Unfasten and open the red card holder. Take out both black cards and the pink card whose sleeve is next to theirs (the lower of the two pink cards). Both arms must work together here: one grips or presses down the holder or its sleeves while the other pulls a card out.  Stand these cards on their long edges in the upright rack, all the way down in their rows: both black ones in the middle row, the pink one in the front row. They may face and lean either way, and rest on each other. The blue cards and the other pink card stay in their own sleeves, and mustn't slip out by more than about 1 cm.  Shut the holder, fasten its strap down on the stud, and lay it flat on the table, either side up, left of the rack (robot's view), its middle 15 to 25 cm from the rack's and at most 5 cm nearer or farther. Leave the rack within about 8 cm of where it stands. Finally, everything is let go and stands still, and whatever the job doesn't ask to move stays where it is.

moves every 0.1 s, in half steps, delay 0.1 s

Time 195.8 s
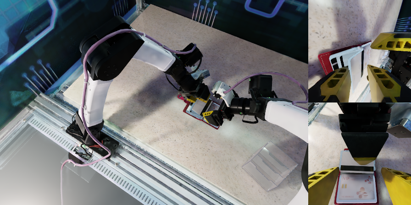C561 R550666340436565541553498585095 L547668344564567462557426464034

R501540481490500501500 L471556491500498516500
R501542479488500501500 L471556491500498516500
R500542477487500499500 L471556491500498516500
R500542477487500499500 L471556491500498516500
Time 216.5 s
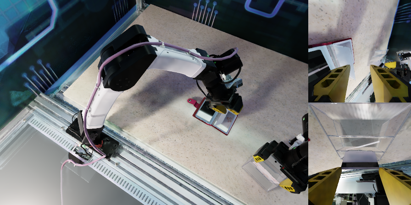C561 R584659275476596485563503422084 L569659326556572458557430456045

R501516502491500504500 L516550490505494519500
R500508500 L510554491506494521500
L501558496504494522500
L497560497503494520500
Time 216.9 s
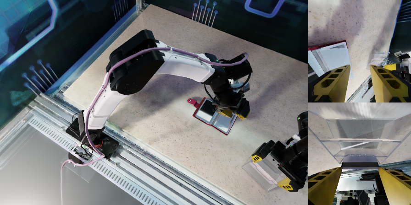C561 R584661276475595482563502422084 L574662323553575461559434454045

R498504499 L492560500503494518500
R498504499 L490556503502496516500
L487542505499496513494
L486530508499496511494
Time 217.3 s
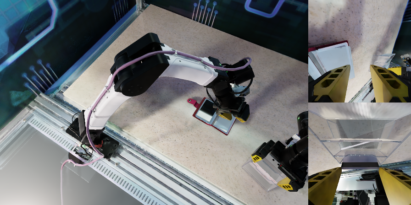C561 R584661276475595482563502422084 L574665323551577462561436453044

L484522508498496509500
L482518511498496509500
L478512512498496507500
L478508512498496507500
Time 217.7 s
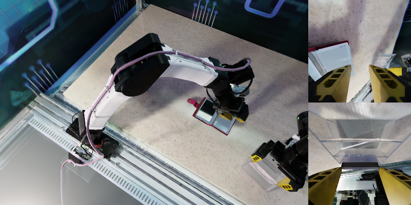C561 R584661276475595481563502422084 L574665323551577462561436453040

L477510508498498507500
L479510506498498507500
L479510506498498507500
L479510506498498507500
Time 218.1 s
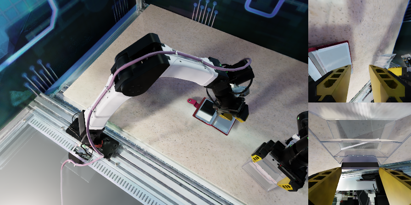C561 R584661276475595482563502422084 L574665323551577462561436453040

L477510506498498507500
L479508506498498507500
L483504506
L493496506
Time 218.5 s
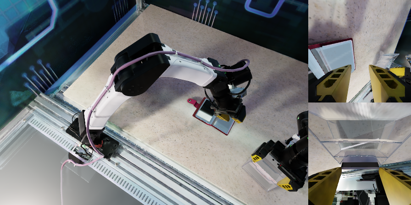C561 R584661276475595482563502422084 L571667323549579462564438454040

L499492502
L500494500
hold
hold
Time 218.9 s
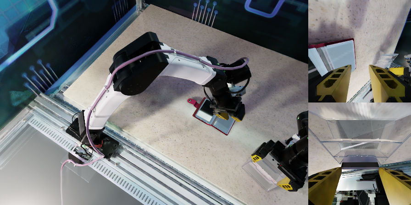C561 R584661276475595482563502422084 L571666324549578462564438455040

hold
hold
R499500498500500500514 L482492509498500499494
R499500498500500500511 L462482522498500499494
R500482500511500495507 L444474537
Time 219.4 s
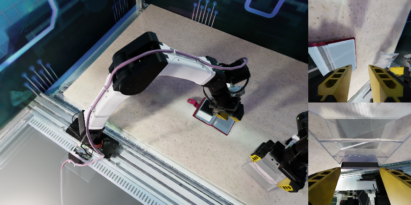C561 R584662275474595481563501422095 L567666325549579461565438456035

R501464504522500490500 L438468549498502492500
R503462503522500490500 L455478534500504492500
R504454507528500489500 L452492531498506494500
R503456505526500489500 L448500530499508496500
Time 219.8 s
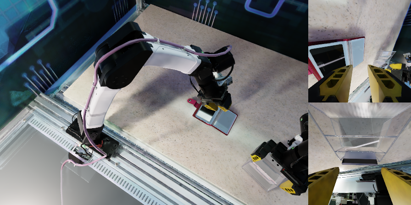C561 R584658275478597489563505422095 L559662333551577462564436457035

R501456502528500489500 L440502532497508497500
R501450502530500488500 L435498544499506496500
R501448502531500486500 L435496544498506494500
R501452504530500488500 L437496537498508494500
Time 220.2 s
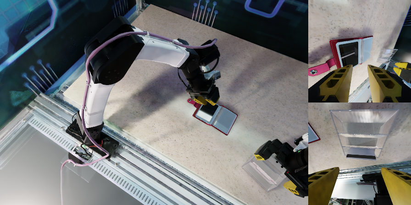C561 R584651276485599504563513424095 L547662342552576462564435458035

R493462520527486491500 L443504534497508495500
R485470537525470493500 L447512528497508497500
R479474553526458495500 L456522520497508497500
R481470569531452494500 L462526514498508499500
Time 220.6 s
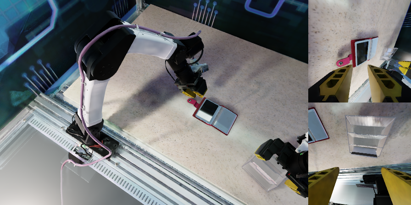C561 R581649277487599508571515431095 L540663348553575461563434459035

R481468579533448493500 L478518502499508498500
R479466588538446494500 L493508496499508498500
R478468590538446496500 L498506492498506499500
R478470590541446498500 L500504492
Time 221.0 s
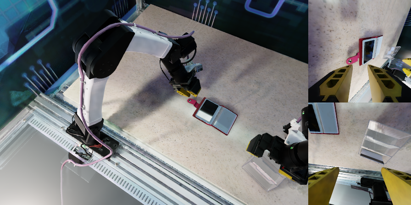C561 R578648284486598513585518451095 L537665349553575461562434457035

R476472591541446498500 L500504494
R475474593541444498500 L500504494
R473478594541442498500 L500504494
R474480598543442497500 L501506496
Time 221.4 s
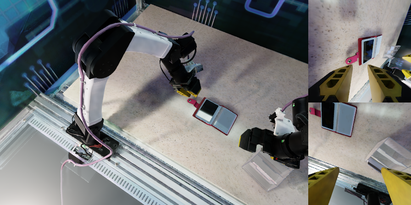C561 R574649292483597518595521476095 L537665349553575460561433457035

R473484596543442499500 L499506496
R472484598545442499500 L499506498
R470482601545442499500 L499506498
R468482601545442499500 L499506498
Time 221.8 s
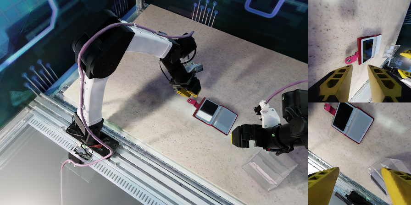C561 R570653301477595522597522506095 L537665348553574459560433457035

R468480601546442501500 L500506500
R468480601546442501500 L500506500
R468480601548440500500 L500506500
R466482600548440500500 L500506500
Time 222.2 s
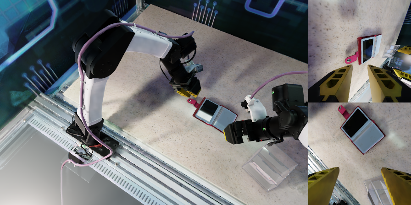C561 R567656309472593525594520529095 L537665348553574459561433457035

R464490600548440502500 L502504499
R464496600546440502500
R466502598546442502500
R468502591544448503500
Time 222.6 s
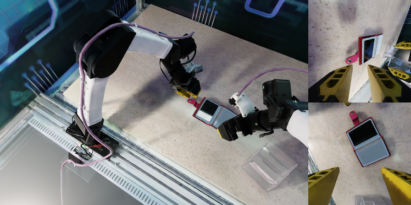C561 R563663319465590526581516556095 L537665348553574459561433457035

R470496584542454503500
R477482572536466503500
R480478567534470504500
R481476563532474504500
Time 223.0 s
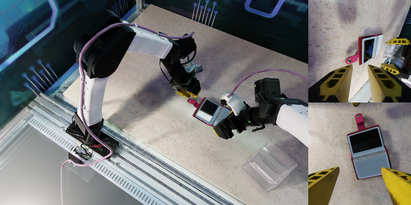C561 R561667323462588527573511567095 L537665348553574459561433457035

R480482559530476505500
R481484555526478506500
R481482555526478506500
R483480554526480506500
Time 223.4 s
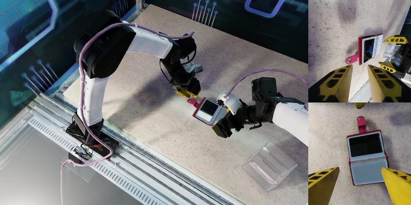C561 R560669326460587527568509573095 L537665348553574459561433457035

R483478554526480506500
R482478550524480506500
R483474548524484506500
R484472543522488507500
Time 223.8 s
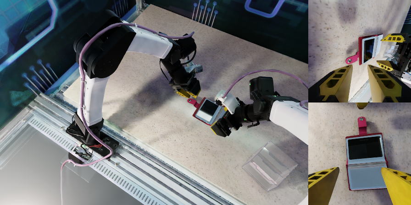C561 R559671328458587527564506577095 L537665348553574459561433457035

R486470541520490507500
R487470538519492508500
R489472536519492508500
R489470536519492508500
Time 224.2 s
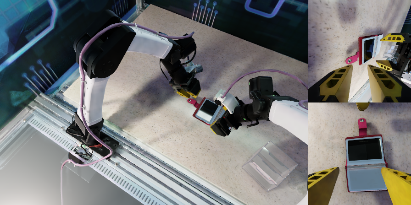C561 R558670329458586529563505578095 L537665348553574459561433457035

R490474532516494506500
R493482522511496503500
R497492511507498502500
hold
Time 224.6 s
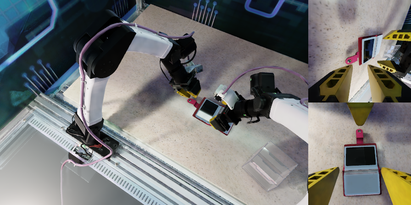C561 R557667333455583534561501580095 L537665348553574459561433457035

hold
R501502498
R501504496
R501504496
R501504496
R501504496
R501504496
R501504496
R501504496
R501504496
R501504496
R501504496
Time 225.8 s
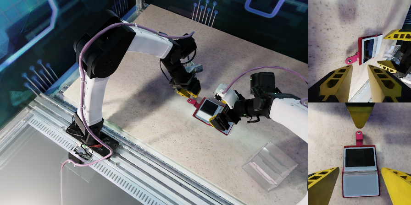C561 R557667333454582534560501580095 L537665348553574459561433457035

hold
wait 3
R501510504498496501500
R500518506498494501500
R498518507498494501500
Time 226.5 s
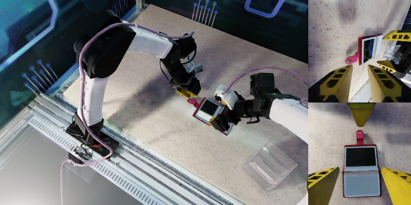C561 R557670332454583532560503580095 L537665348553574459561433457035

R497516511500492500500
R498508515504492501500
R496504517504492501500
R497502519507494502500
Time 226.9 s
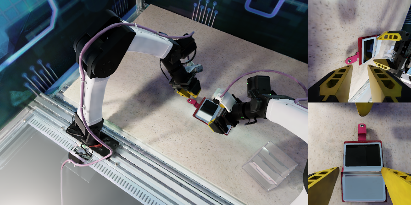C561 R557673332454584530558503581095 L537665348553574459561433457035

R496506517505496503500
R496508516
R495510512
R496506509
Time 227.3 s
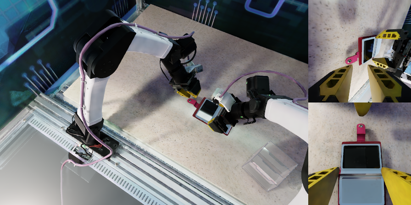C561 R557674333453583531558502582095 L537665348553574459561433457035

R496504507
R495502505
R497502505
R497502503
R497502503
R497500503
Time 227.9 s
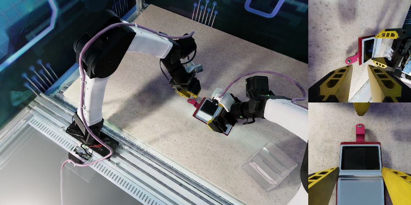C561 R556674334453583531557502582095 L537665348553574459561433457035

hold
hold
hold
hold
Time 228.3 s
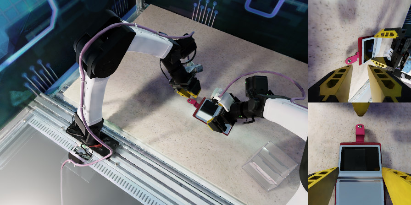C561 R556675334452582531557502582095 L537665348553574459561433457035

hold
R501496498
R501496498
R501496498
R502496499
R502496499
R502496499
R502496499
R502496499
R502496499
R502496501
R502496501
R502496501
R502496501
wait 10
R501498502502500499495
R500498500502500499495
R500498500502500499495
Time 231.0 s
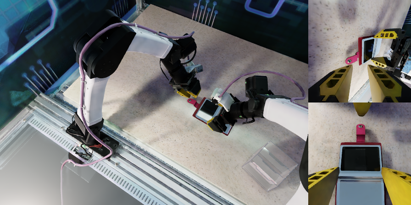C561 R556675334452582530556502583090 L537665348553574459561433457035

R500498500502500499495
R500498500500500500495
R499498498500500500495
R499498498500500500495
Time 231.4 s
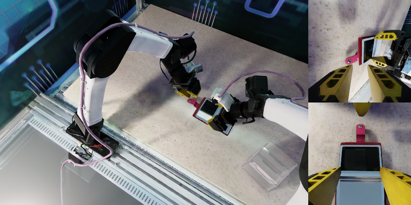C561 R556675334452582530556502583085 L537665348553574459561433457035

R500498500500500500495
R500498500500500500495
R500500500500500500508
hold
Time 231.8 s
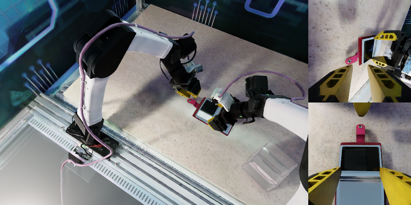C561 R556675334452582530556502583084 L537665348553574459561433457035

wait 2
R500496500
R500494500
R497492503502498499500
R491494506
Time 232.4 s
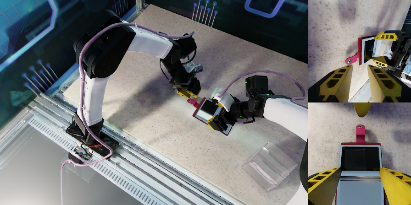C561 R556674334452582531556502583084 L537665348553574459561433457035

R485496512504494499500
R476496519504494499500
R465496526506490498500
R460500529504488499500
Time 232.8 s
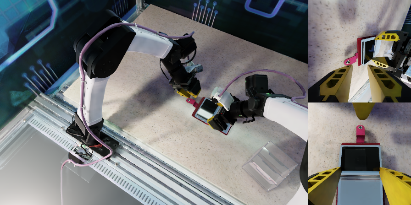C561 R554672335452582531555501584084 L537665348553574459561433457035

R469508523502492499500
R476518519500494500500
R478530512496494499500
R476532512496494499500
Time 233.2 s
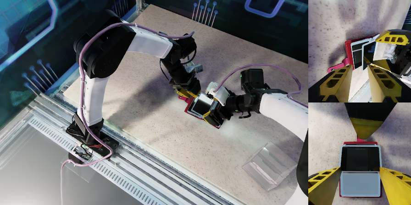C561 R550669339450581532551497586084 L537665348553574459561433457035

R478532512496494499500
R482532509496496499500
R484532508
R487528507
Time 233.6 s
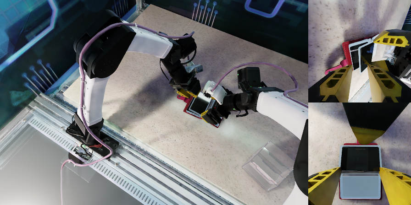C561 R548669340450580532550497587084 L537665348553574459561433457035

R491526504
R497526503
R500524500496500499500
R500524500
R499524498
R498524499
R500524500
R500524500
R500524500
R500524500
R500524500
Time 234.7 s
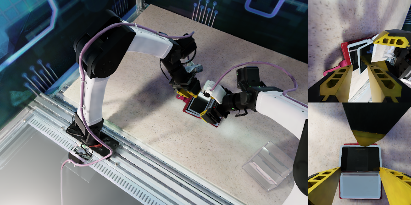C561 R548670340450581531550497587084 L537665348553574459561433457035

R498518501
R499508502
hold
hold
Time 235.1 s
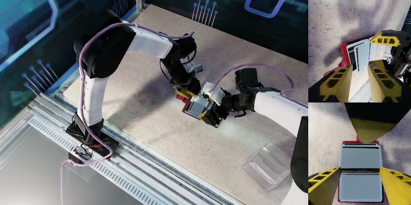C561 R548672339450581530550498587084 L537665348553574459561433457035

hold
hold
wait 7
R502500501500500508500 L498504501499490496500
R502500501500498516500 L499508502496480493500
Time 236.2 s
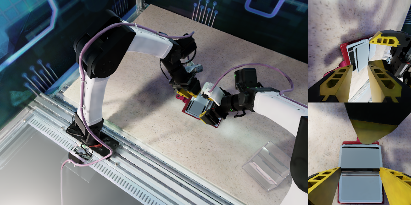C561 R548672340450581530549498587084 L537665348553574459561433458035

R502498501504498522500 L501514496496482493500
R501496498507498525500 L506508492498488492500
R505494495509498527500 L521494493503492489500
R503496495513498526500 L522494488504496491500
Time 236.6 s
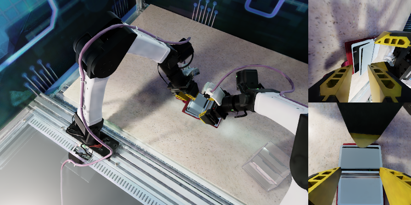C561 R547672340443576531549501587084 L536669348555574461565433465035

R503494495515498525500 L525496483504498491500
R501494498514498523500 L527498478504500493500
R501492498511498520500 L526502479505500495500
R503492495506498515500 L523504484
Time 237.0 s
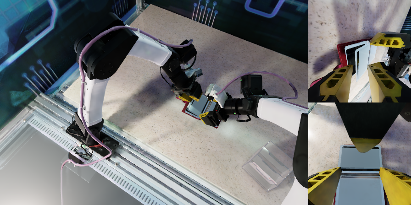C561 R547672340436568536549500587084 L541669345557572461563431464035

R503494495503500510500 L521508486
R504498493500500508500 L520510489
R504498491500500508500 L520514491
R503498489498500509500 L518516491
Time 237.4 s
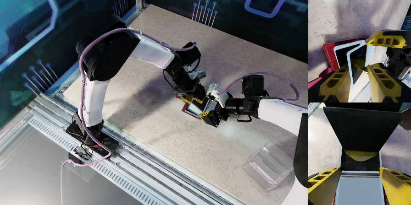C561 R547672341435567537549499587084 L543669343557572462563431464035

R501500489498500507500 L513522493
R499500490 L505526497
R498500492 L496534499
R498500492 L486544495
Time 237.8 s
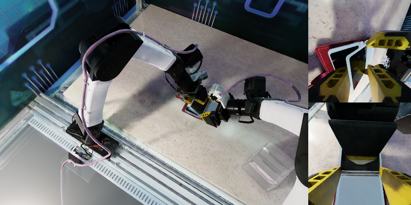C561 R548672340434565537549501587084 L545670343559572462562430464035

R497500495 L480554495
R497500495 L476560494
R497500495 L471564493498498509500
R499500496 L469564492499498511500
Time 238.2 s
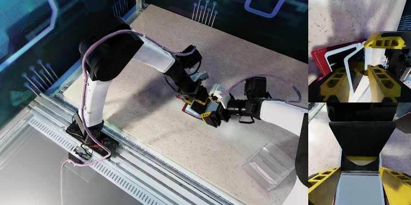C561 R548672340433565537550502587084 L546670343563568462557427463034

R499500496 L466570490499498513500
L464576489498498515500
L460582490498496517500
L457588493499496519500
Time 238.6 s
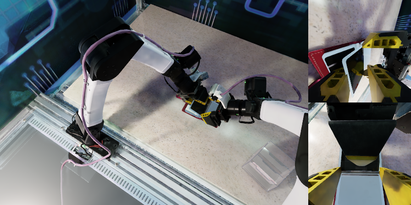C561 R548672340433565537550502587084 L546669343565565461554424463034

L457590493499496521500
L455590493502496524500
L455590493502496524500
L455592493503494526500
